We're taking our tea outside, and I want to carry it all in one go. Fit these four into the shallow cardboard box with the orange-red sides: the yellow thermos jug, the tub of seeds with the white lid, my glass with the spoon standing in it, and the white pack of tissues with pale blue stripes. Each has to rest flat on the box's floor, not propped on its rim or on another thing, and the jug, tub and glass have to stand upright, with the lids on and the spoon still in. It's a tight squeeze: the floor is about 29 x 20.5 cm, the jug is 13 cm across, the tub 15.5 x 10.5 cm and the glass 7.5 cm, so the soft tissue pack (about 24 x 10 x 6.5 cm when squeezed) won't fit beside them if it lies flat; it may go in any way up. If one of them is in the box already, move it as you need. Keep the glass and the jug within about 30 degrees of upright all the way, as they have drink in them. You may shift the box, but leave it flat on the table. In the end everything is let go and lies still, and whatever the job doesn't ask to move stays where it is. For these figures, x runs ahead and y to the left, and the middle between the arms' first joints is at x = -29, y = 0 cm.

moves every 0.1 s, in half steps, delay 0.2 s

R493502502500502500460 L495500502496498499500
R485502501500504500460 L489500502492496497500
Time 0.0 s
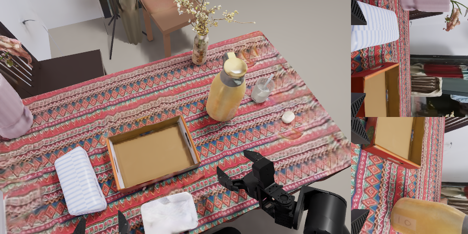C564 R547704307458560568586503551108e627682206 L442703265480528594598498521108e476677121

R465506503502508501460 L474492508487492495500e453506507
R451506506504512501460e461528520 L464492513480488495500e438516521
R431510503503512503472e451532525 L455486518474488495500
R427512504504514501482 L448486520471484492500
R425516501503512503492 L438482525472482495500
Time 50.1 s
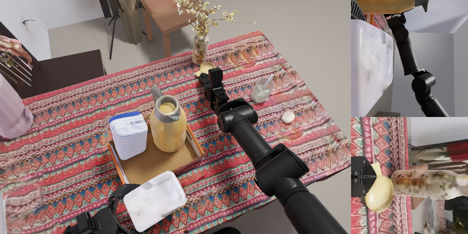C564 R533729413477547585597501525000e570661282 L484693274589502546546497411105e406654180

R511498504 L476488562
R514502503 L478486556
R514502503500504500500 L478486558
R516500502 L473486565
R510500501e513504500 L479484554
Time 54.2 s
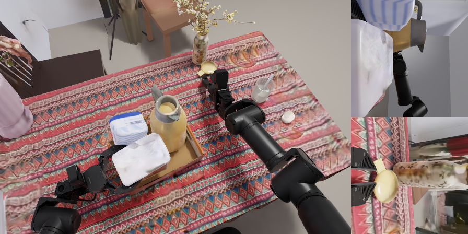C564 R537728410479548585597501523023e582667279 L473692302589498546546499411105e416664201

R484504498 L500504500
R485504501 L498506499
R483502500 L500508500
R483500500500498500500 L500510500
R488502504 L500512500
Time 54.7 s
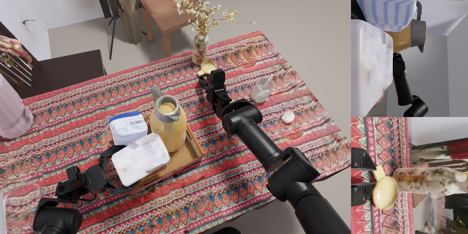C564 R534728410478548585597501525023e579666280 L473694303589497546546499411105e417666201

R493504508 L500514500
R495502509 L500514500
R497500508 L500514500
R495502509 L498514499
R495502507 L498514499
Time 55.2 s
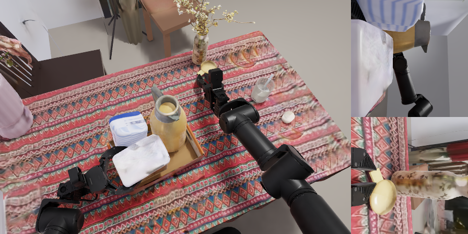C564 R532728412477548585597501526023e574663281 L473697303589497546546499411105e419667202

R499500504 L498514499
R503500503e477482505 L501514498
R504502501e477484505 L501514498
R505498504502498494500 L499514497497500501490
R511498504505498493500e494498500 L499514497
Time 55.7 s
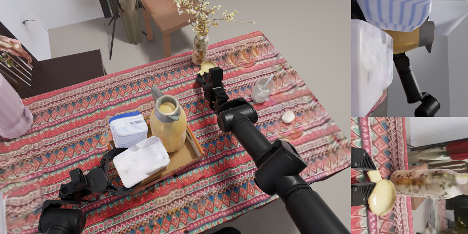C564 R532729413476548585597504525023e569659283 L472700302589497546546499411105e421669203

R508502501 L499516497
R506504496498502499500 L501518496
R510504495 L501518496499500502490
R510504495e531526490 L501516498
R511508493e519524488 L501518496
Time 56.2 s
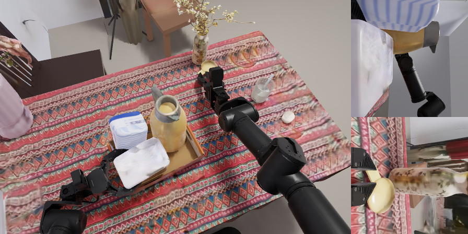C564 R534727414478547585597501524023e571660283 L472703302589498546546499411105e422670204

R511508493498506506500 L502520494497502501490
R510506495 L501518496
R510504495 L501518498
R514504496 L503518497499500502490
R514504496 L501516498
